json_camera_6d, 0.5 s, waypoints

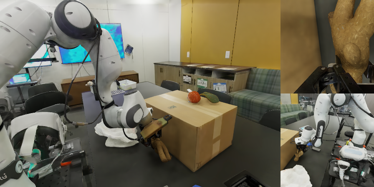R 84 286 769, 37 85 37, -83 48 -27, 35. Camera 607, -7 -95 -30
{"arm": {"position": [0.084, 0.286, 0.769], "rotation": [0.409, 0.206, -0.889, -0.832, 0.485, -0.271], "gripper": 0.035}}

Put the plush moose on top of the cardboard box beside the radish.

{"arm": {"position": [0.072, 0.099, 0.712], "rotation": [0.386, 0.249, -0.888, -0.764, 0.626, -0.157], "gripper": 0.000}}
